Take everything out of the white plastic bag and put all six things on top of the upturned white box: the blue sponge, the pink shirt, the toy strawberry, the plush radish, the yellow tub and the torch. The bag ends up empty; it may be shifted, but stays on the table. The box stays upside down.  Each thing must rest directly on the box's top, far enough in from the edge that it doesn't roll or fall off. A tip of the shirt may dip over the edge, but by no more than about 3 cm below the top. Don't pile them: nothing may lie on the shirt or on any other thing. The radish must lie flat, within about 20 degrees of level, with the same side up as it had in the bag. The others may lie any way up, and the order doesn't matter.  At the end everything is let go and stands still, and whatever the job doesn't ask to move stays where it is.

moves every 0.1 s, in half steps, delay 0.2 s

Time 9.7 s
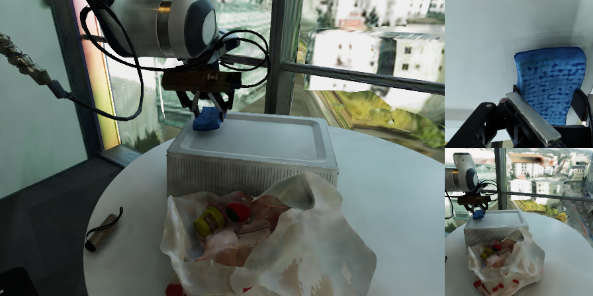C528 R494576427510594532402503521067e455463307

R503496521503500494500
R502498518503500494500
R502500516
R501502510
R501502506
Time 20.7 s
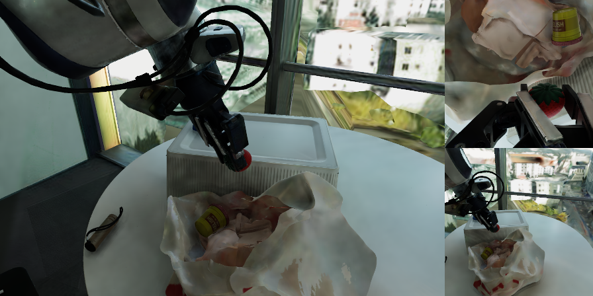C528 R506567360537593501451518586040e436442274

R502482617527530522490
R505482642533534527490
R507486656534536529490
R510492663536536529490
R512498663536538529490
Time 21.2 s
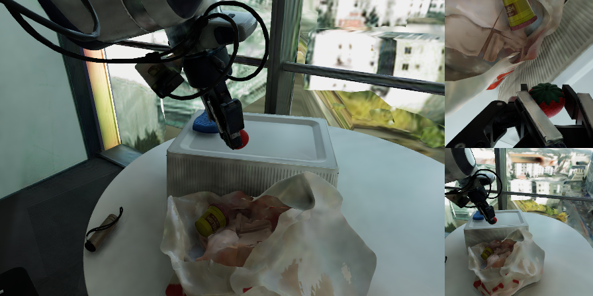C528 R505563378526596512468497595040e439444280

R514504663537538527490
R516506666537540527490
R516512662538542529490
R517514656538544529490
R520530636527532522490
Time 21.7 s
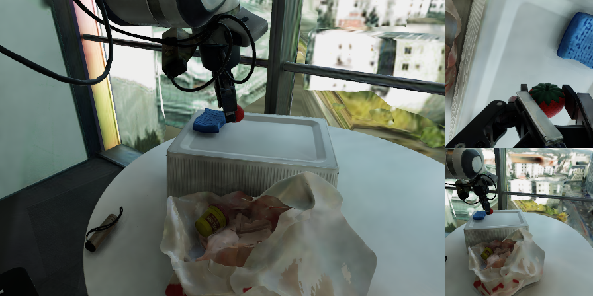C528 R505562407512595530495470595040e447451293

R520540616514518512490
R520548592507510505490
R518550573506506501490
R515546553
R513542538
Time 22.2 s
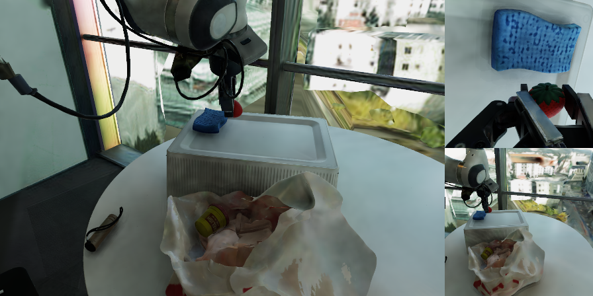C528 R507570427508592539511461591040e454462306

R511526526502502498514
R510510517502500498509
R509500511500500498509
R505498507
R503498505
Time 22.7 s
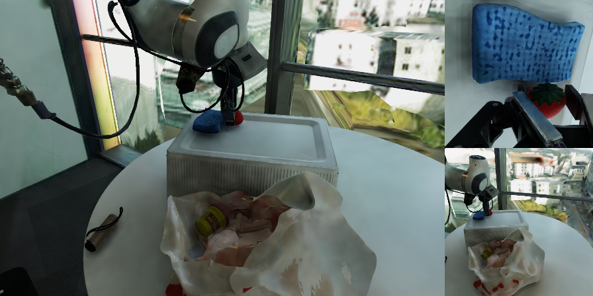C528 R508575430508592539511460591049e456467310

R503496505
R504498503
hold
hold
R503502496
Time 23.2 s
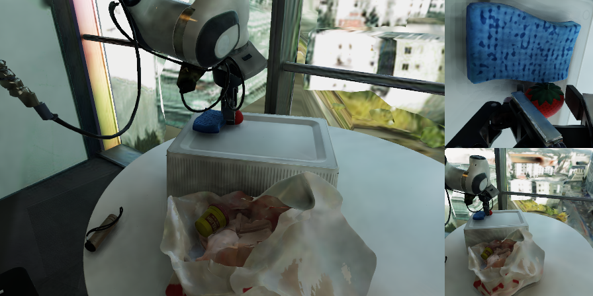C528 R508575431508591540511459591048e456467311

hold
hold
hold
hold
R497480490
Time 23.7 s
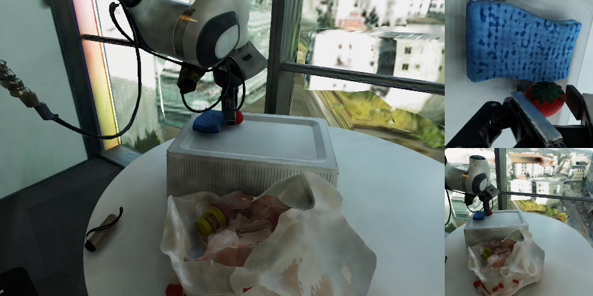C528 R508575431508591540511460591048e456467311

R496458481
R490432452498496500500
R482410423496490499500
R472428379488476496512
R465456344482460496512
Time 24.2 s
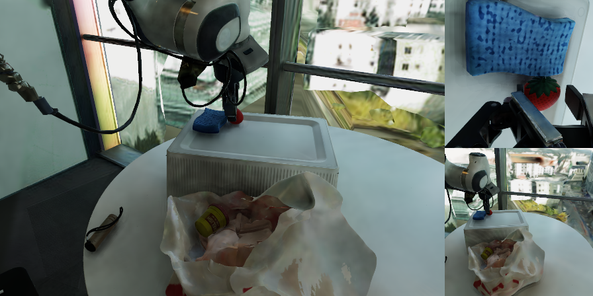C528 R509569430509592539510460591048e454464307

R457486325478452495509
R452504318478450497500
R448516319478448497500
R445520323478446495500
R447522327478444495500
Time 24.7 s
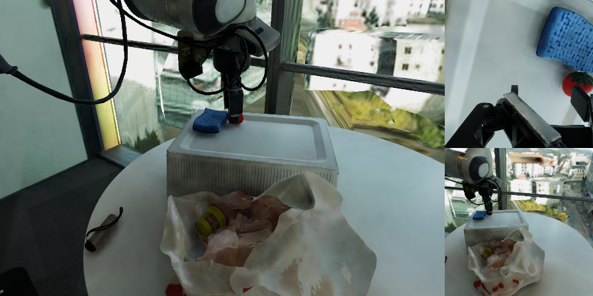C528 R506566404503596528485473595060e450453295

R449526329478444495500
R450532332478442495500
R454536332479440493500
R460550351479442493500
R463562370479444493500
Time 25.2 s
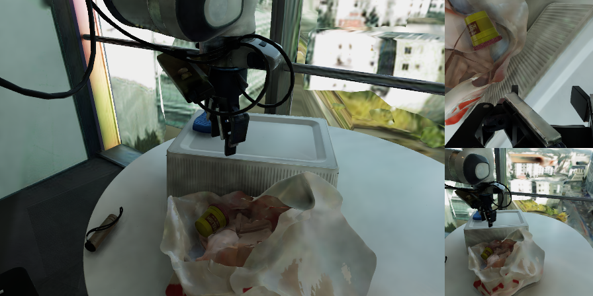C528 R501572376498599513454488588060e446447285

R470564407483452494500
R478564438486460496500
R488542466494474497500
R494528485500482498500
R497514494502488498500
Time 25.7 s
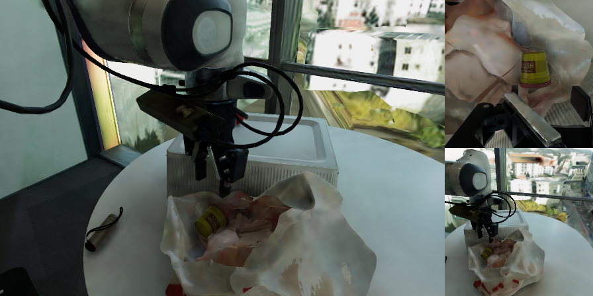C528 R496584360499600499432500573060e445446282

R499508496505492497500
R499504496505494497500
R499504496505494497500
R497504494504494499500
R497502494
